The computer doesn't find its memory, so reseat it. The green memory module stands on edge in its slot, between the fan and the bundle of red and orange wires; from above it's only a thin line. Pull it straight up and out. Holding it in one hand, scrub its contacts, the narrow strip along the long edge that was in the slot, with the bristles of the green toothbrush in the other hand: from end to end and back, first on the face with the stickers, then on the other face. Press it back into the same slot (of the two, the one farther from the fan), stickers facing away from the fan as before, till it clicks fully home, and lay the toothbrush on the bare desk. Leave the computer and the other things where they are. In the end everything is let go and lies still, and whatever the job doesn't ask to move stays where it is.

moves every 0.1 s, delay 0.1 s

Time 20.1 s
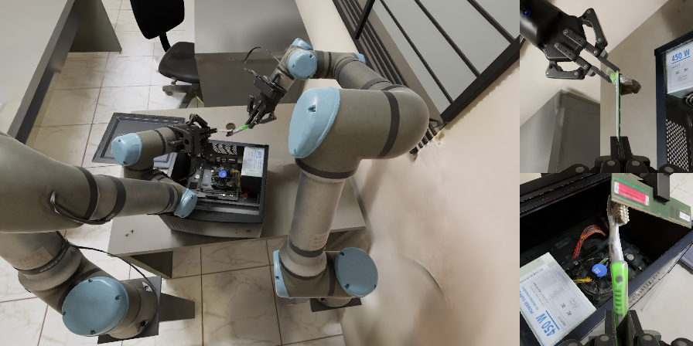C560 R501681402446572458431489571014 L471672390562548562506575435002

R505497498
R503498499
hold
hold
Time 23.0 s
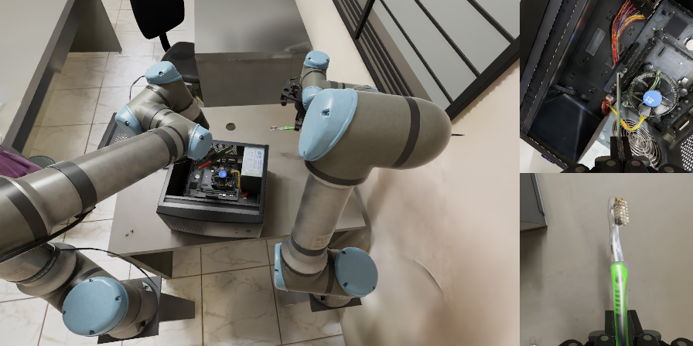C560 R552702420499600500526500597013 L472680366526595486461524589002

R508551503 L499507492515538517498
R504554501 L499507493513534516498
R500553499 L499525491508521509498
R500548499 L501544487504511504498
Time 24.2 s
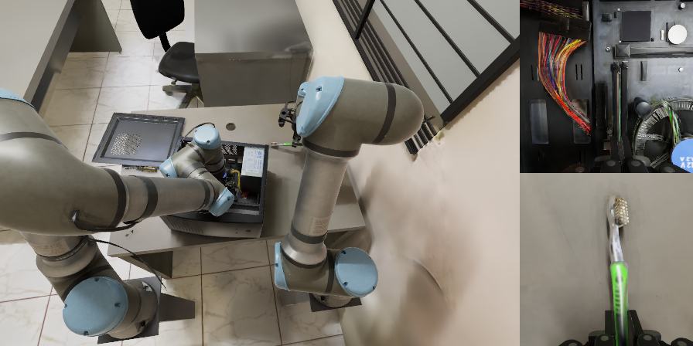C560 R555732421500600500528500596013 L472725359500600500509500600002

hold
hold
R500505500 L499503501
R500511500 L499507501500499500498
R500516500 L499508501
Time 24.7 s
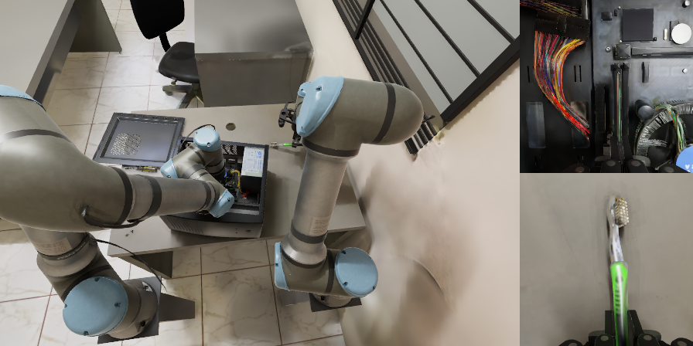C560 R555733421500600500528500596014 L472727360500600500509500600002

R500517500 L499507501
R500516500 L500505500
R500515500 L500506500
R500511500 L500505500
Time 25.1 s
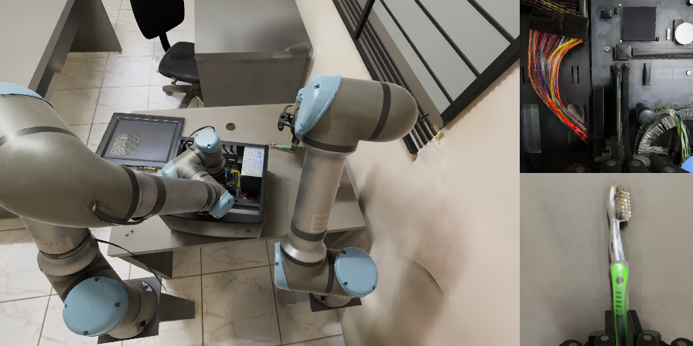C560 R555738421500600500528500596013 L472729360500600499508501600002

R500509499 L500505500
R500507499 L500504500
R500508499 L500504500
R500505500 L501502500
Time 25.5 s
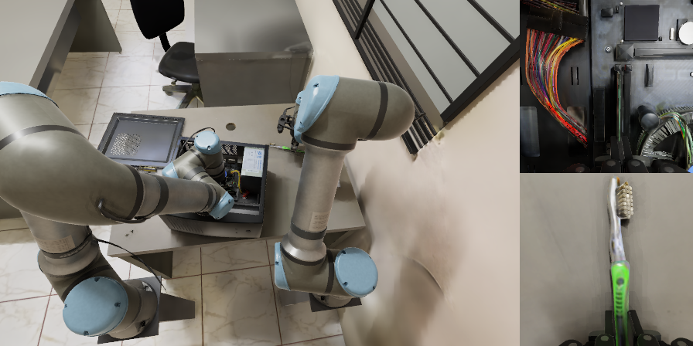C560 R555742421500600500528500596013 L472731360500600499508501600002

R500503500
hold
hold
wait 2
R500500500500500500516 L500500501501500500514
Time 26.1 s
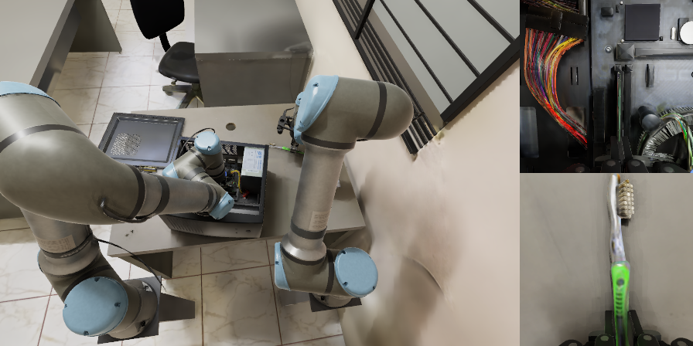C560 R555743421500600500528500596013 L472731360500600499508501600002

R500500500500500500516 L500500501501500500507
R500500500500500500516 L500500501500500500507
R500500500500500500508 L499500500
hold
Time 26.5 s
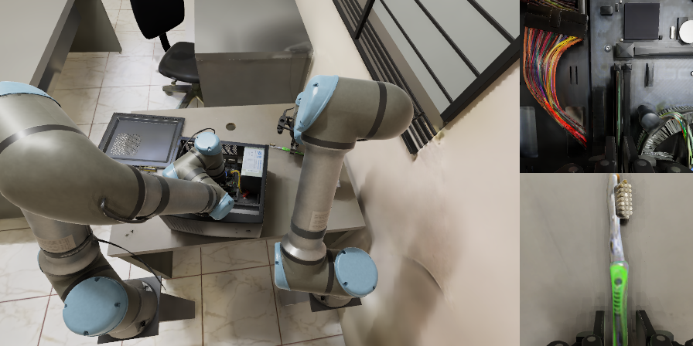C560 R555743421500600500528500596029 L472731360500600500508500600010

hold
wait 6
R500494500 L500493500
R500488500 L500487500
R500478501 L501473500
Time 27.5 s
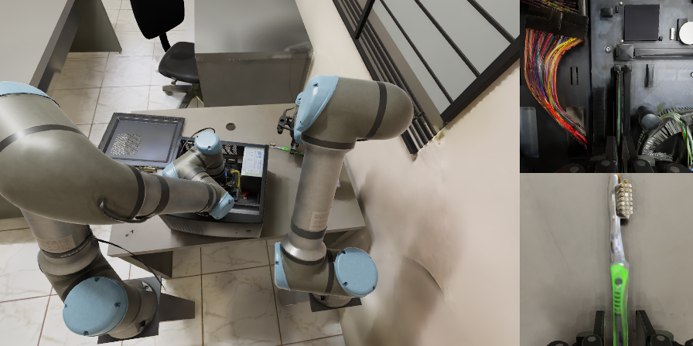C560 R555742420500600499528501596029 L472730360500600499508501600009

R500472502 L501464500
R500457502501500500540 L501444500
R500445501501500500540 L501432500
R500435501501500500540 L501423501501500500540
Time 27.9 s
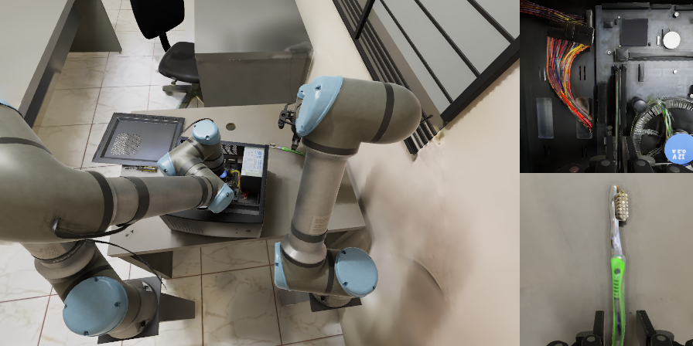C560 R555731420500600499528501596036 L472716360500600499508501600009

R500436501501500500540 L501425501501500500540
R500449501501500500534 L501440500501500500540
R500462501500500500522 L502456500500500500540
R500481501500500500510 L501479499500500500540
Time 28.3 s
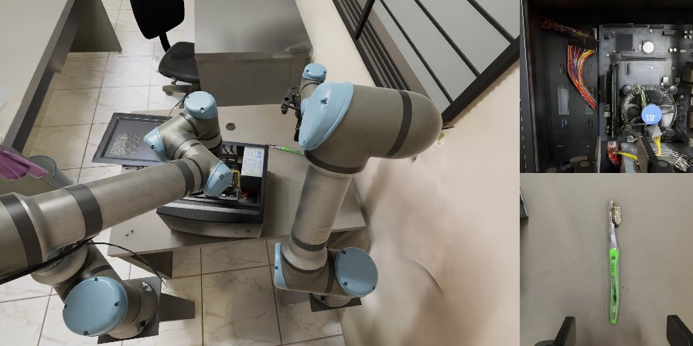C560 R555711420500600500528500596082 L472691360499600500508500600041

R500490502 L501490500500500500540
L501499499500500499528
L501500499500500500515
hold
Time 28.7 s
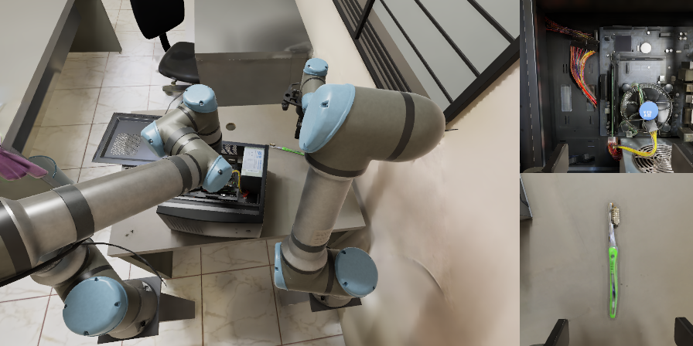C560 R555708421500600500528500596087 L472687360499600500508500600087

hold
hold
hold
hold
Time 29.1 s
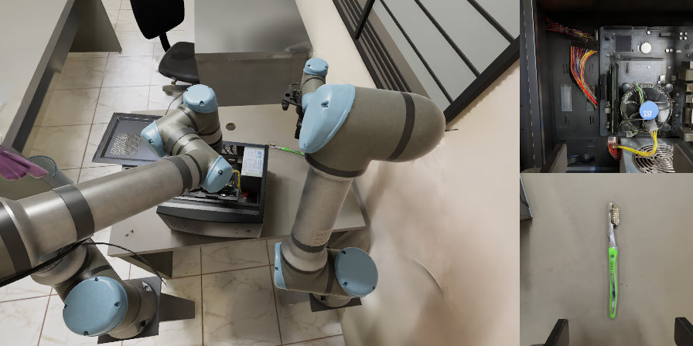C560 R555708421500600500528500596087 L472687360499600500507500600088

hold
hold
hold
hold
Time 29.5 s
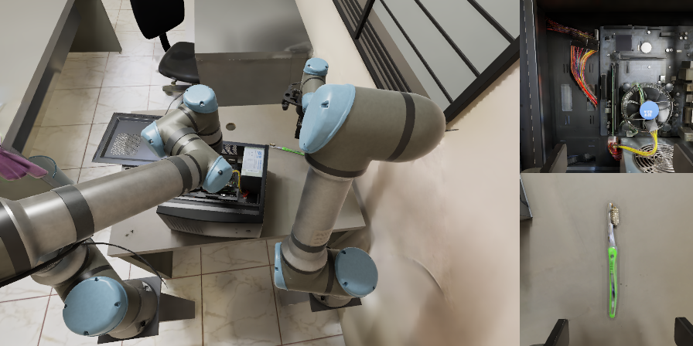C560 R555708421500600500528500596087 L472687360499600500508500600088

hold
hold
hold
hold
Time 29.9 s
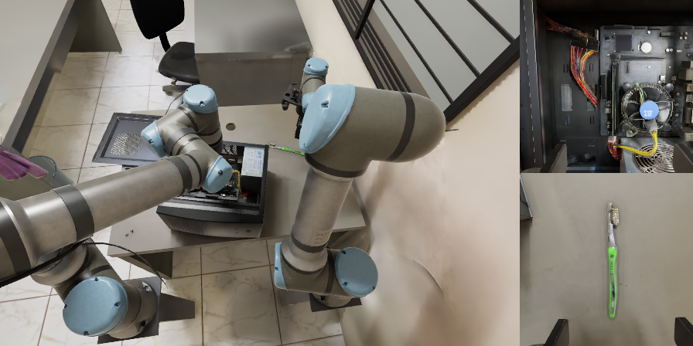C560 R555708421500600500528500596087 L472687360499600500508500600088

hold
hold
hold
hold
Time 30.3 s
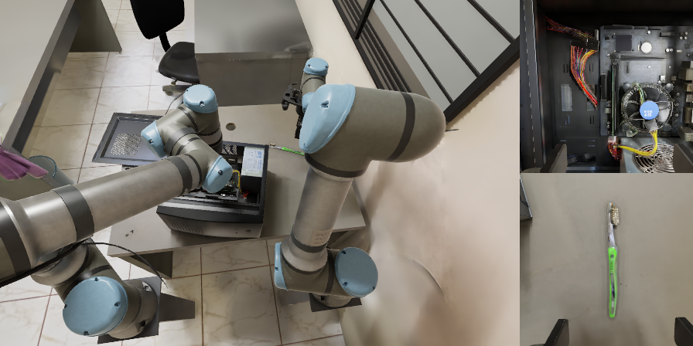C560 R555708421500600500528500596087 L472687360499600500508500600088

done
